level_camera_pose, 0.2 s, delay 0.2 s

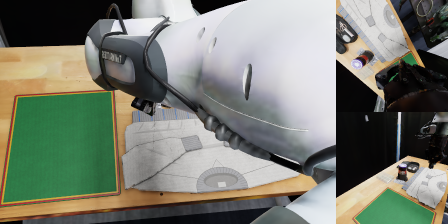R 7 624 450, -2 100 -1, -47 -2 -88, 0. Camera 856, 6 81 58, 100 -8 0
R502656362498600499453498412000

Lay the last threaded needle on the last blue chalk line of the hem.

R511662362500600501422500437000
